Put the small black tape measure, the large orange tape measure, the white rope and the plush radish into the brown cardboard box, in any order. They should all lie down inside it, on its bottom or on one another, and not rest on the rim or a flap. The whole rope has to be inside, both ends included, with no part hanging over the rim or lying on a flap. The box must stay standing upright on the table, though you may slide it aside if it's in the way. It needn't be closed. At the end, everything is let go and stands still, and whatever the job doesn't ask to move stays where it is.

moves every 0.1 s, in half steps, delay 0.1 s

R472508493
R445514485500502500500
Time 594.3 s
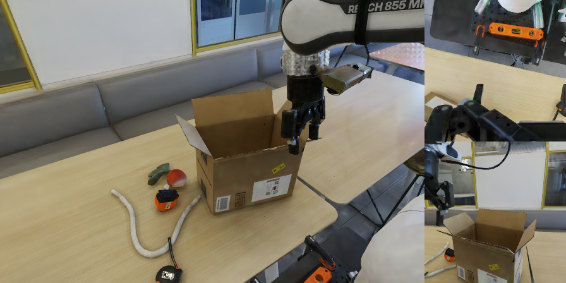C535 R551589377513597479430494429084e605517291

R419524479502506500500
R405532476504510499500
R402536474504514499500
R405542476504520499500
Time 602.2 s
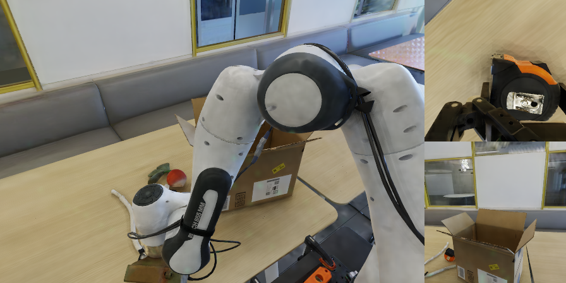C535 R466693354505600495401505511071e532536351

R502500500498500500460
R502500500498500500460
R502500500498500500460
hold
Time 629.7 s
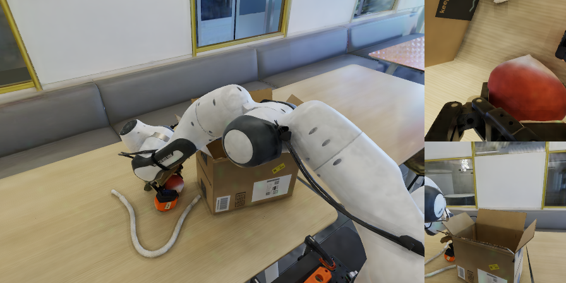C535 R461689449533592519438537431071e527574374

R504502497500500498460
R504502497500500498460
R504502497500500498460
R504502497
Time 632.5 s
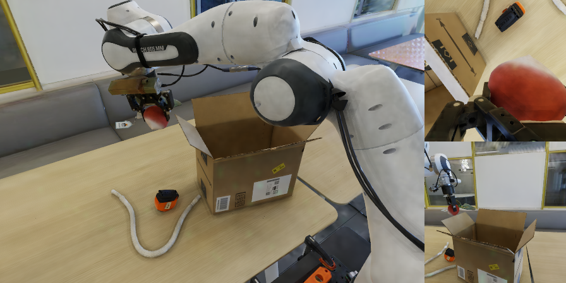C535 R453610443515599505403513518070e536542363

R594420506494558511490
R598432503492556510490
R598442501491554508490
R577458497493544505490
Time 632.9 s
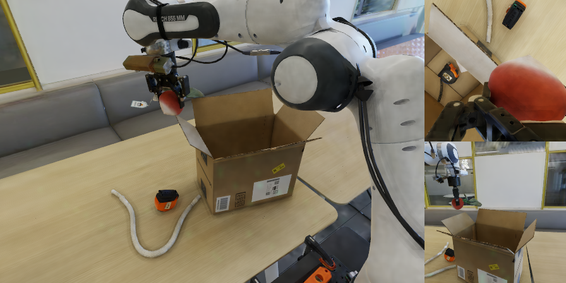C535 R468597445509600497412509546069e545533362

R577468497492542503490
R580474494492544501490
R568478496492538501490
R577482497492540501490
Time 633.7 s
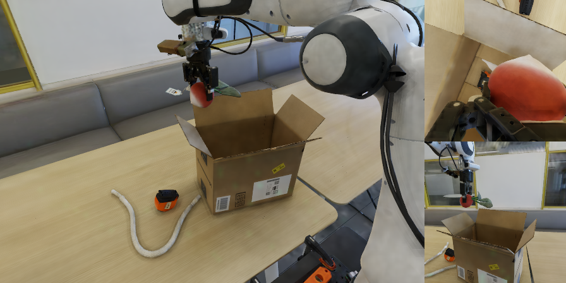C535 R491591447505599485436515575069e556525359

R580496494492538501490
R586502493492536501490
R588504493494536501490
R592508492494534501490
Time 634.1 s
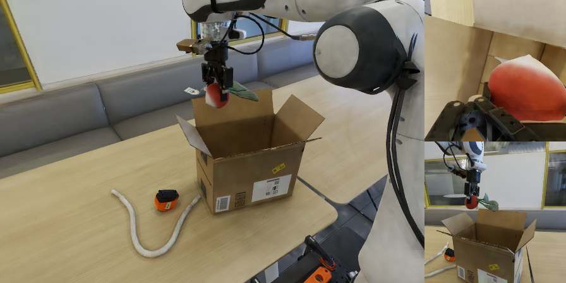C535 R503592447503598480449519584069e561522357

R570506492496528501490
R568510494498524502490
R566514497500522502490
R567518499502520502490
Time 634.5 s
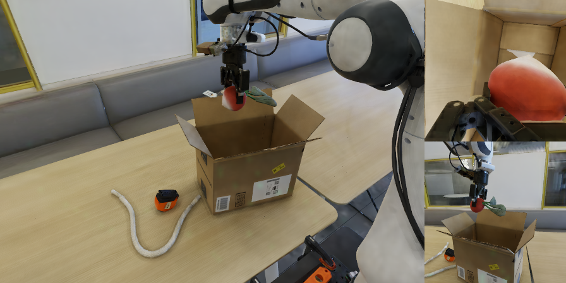C535 R516595446502597475460523589069e566520355

R563516501503518504490
R541508501505514503490
R529508503505510503490
R521510504507506503490
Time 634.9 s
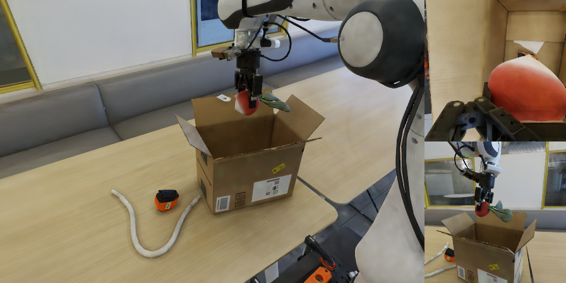C535 R526598445501596473466525591069e569518353

R519512505507504503490
R519510507507504503490
R519508507507504503490
R518504509507502503490
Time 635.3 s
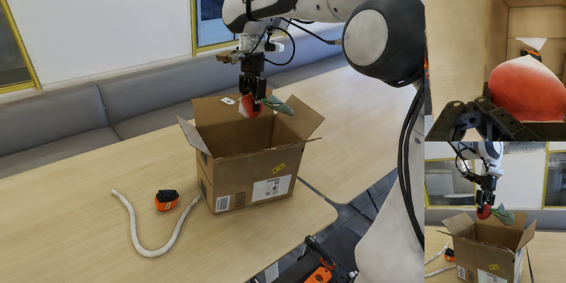C535 R529601445500596473468526591069e570517352

R516504509507502505490
R516502509507502505490
R514502510507502503490
R510498510507500503490
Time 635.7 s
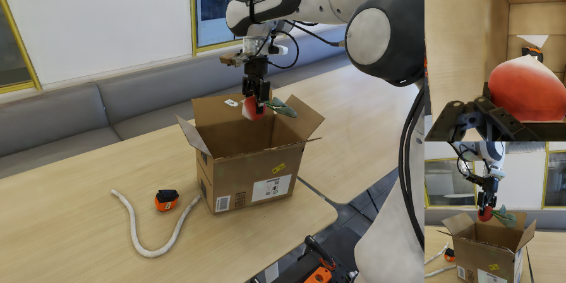C535 R532603445500596473469526592069e571517351

R504496511507500503490
R500494512507500503490
R500492512507500503490
R500492512509500503490
R500492512509500503490
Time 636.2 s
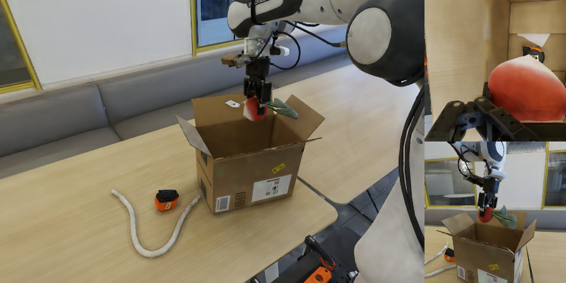C535 R533603445500596473469526592069e571517351

R499492508507500503490
R501494504
hold
hold
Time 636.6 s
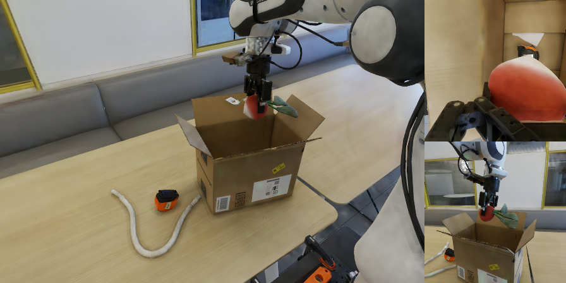C535 R533602446498597476469523592069e572516350

hold
hold
hold
hold
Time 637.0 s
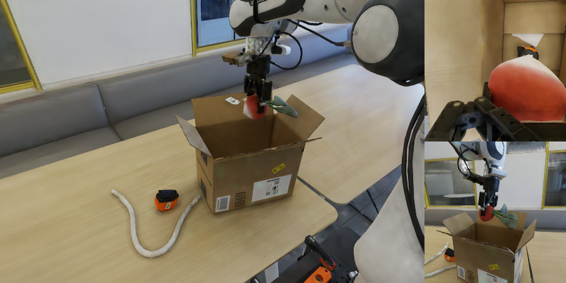C535 R533602446498597476469522592069e572516350

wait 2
R500530502
R500560500
R500558500
R498574500
R498582502
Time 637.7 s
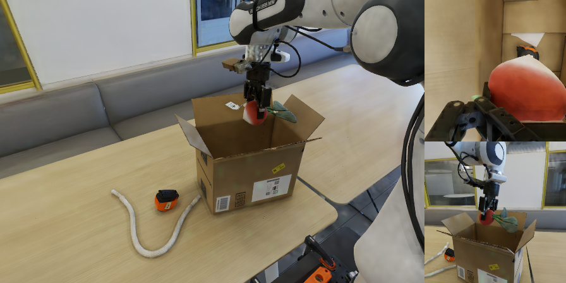C535 R533608446498597476469522593069e572517350

R496594503
R496572503
R496574501
R494578503
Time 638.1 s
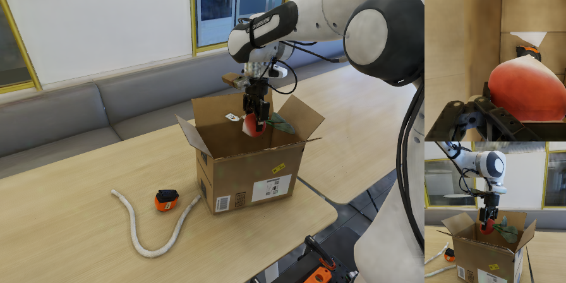C535 R533620446499597476469522593069e570518353

R494588503
R494570501
R492574501
R492578501
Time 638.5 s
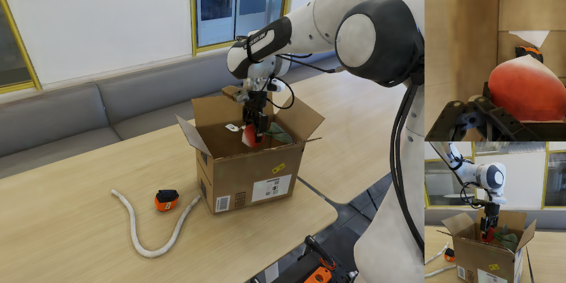C535 R533631446499597477469522593069e569520356

R490590502
R492570501
R492576503
R492580503
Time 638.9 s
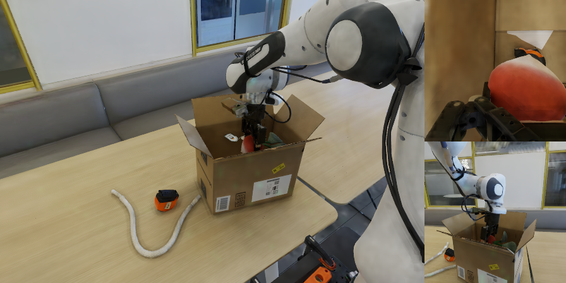C535 R533642445499597477469522593069e567522360

R492592503
R492572503
R492576503
R492580503
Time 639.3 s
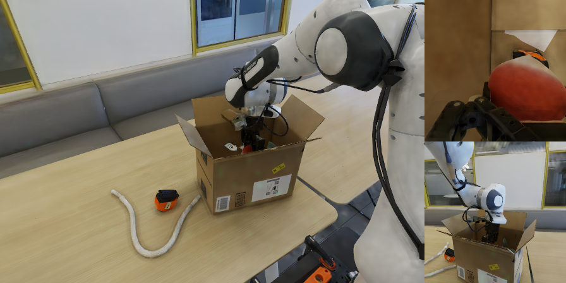C535 R533654445499597477469522593069e565525364

R492586503
R492572503
R494566503
R493556505
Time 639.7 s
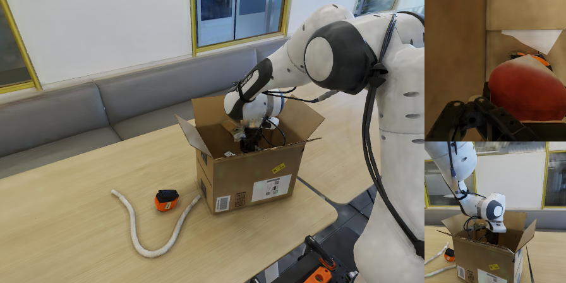C535 R533663445499597477469522593069e563529368

R493550505
R493544505
R493538505
R493532505
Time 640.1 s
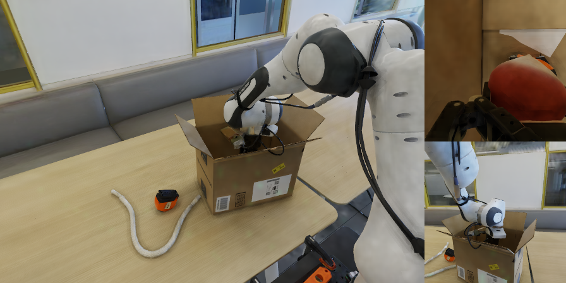C535 R533671445499597477469522593069e562532371

R493528507
R491526508
R491526508
R491528508
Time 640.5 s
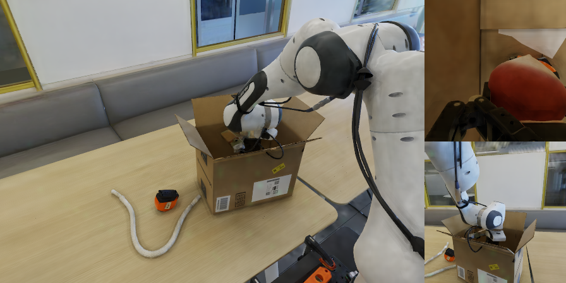C535 R533674445499597477469522593069e561534372

R492524510
R493518509
R492512510
R492508510
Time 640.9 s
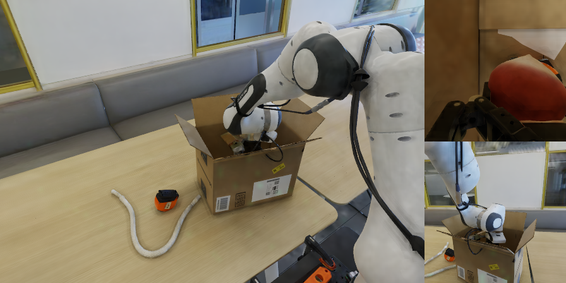C535 R533677444499597477469522593069e560535373

R492508510
R492508510
R493508509
R495506507
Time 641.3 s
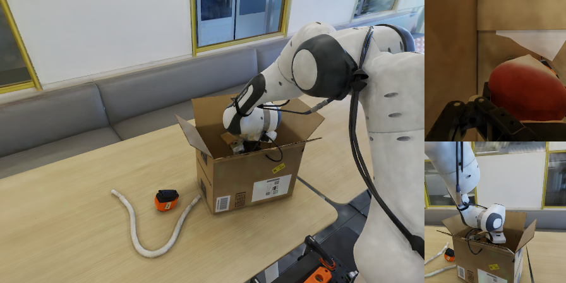C535 R533677445498597477469522593069e560535374

R498504502
hold
hold
R501496496
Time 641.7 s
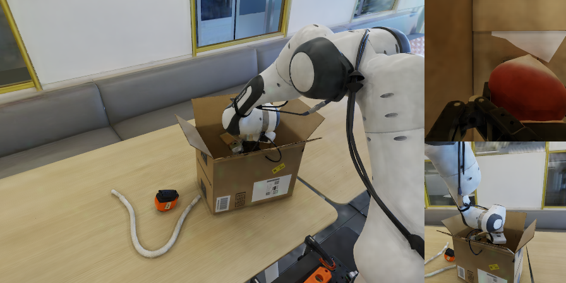C535 R532678446498597477469522593069e560536375

R501496496
R501496496
R502496498
R502496498
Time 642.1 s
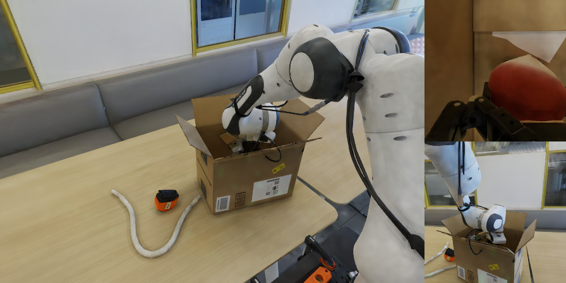C535 R532678446498597476469522592069e560537375

R502496498
hold
hold
hold
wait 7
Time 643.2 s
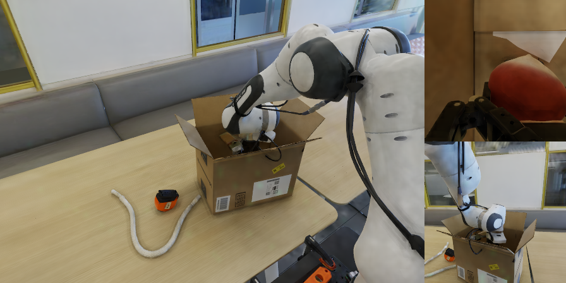C535 R532677446498597476469522592069e560536375

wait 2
R502502498498500502515
R502502498498500502515
R502502498500500502515
R502502500500500500510
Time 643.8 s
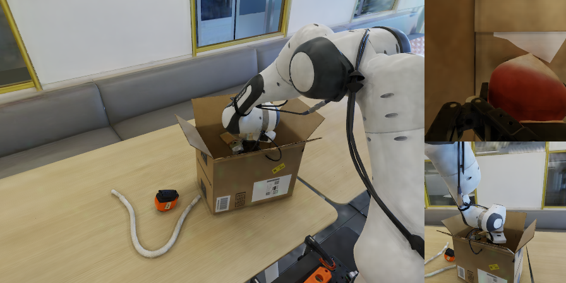C535 R532677446498597476469523592078e560536374

hold
hold
hold
hold
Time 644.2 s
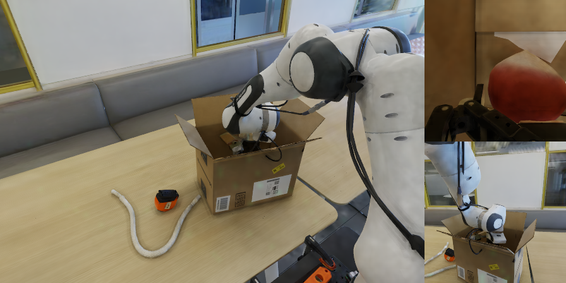C535 R532678446498597475469523592084e560536374

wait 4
R498466500
R498434500
R494388499
R491354497
R489334496
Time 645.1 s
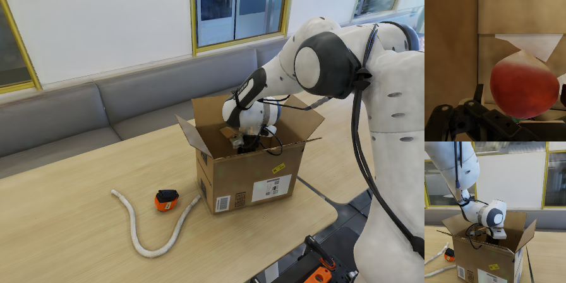C535 R531669446496597475469522592084e561533371

R487328494
R478332492
R472340493501498494500
R460350491503496493500
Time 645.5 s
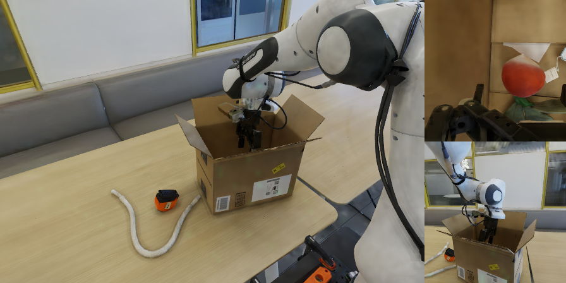C535 R528644445494597475467522592084e566523361

R450356490503492491500
R435366487504490489500
R420374483508488486500
R401388481511486484500
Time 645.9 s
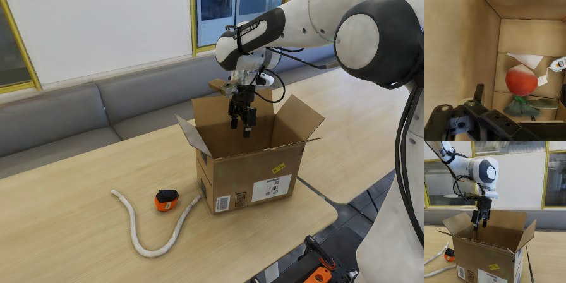C535 R519621442496597476462520590084e567519353

R390400476513484482500
R395426478513486482500
R404448484513490482500
R413462489513492482500
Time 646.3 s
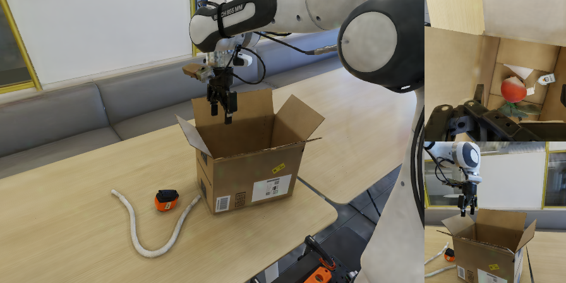C535 R503606436502598482454517587084e564517348

R437478501509496484500
R434488503508496486500
R425496503508496486500
R413500501509496484500
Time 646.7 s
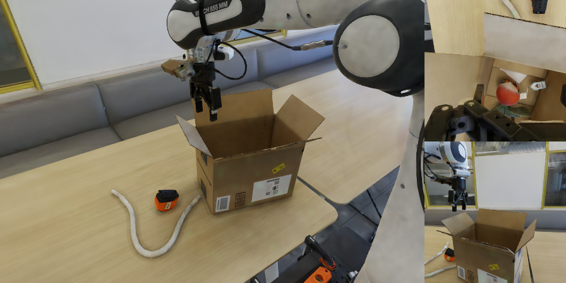C535 R492601432507599486450516585084e561518348

R423502503508496486500
R419512502508498486500
R417522502508498486500
R411530501510500486500
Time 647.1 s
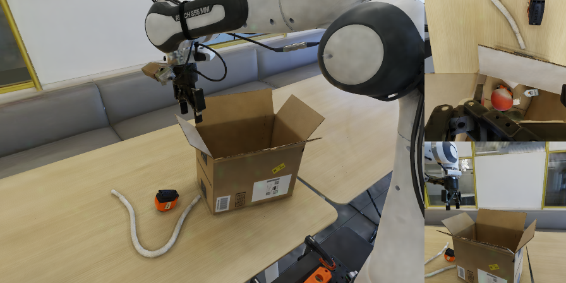C535 R481601429511599489447515583084e556521349

R424528505508500486500
R426540507510502486500
R429552510510502486500
R424562509510504486500
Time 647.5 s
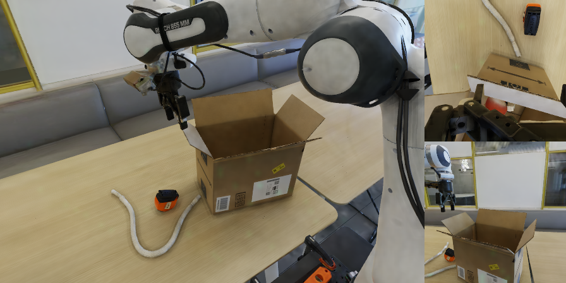C535 R471605426515598492445515582084e549525351

R437554511510504488500
R439564513510504490500
R442572516510504490500
R438582519511504492500
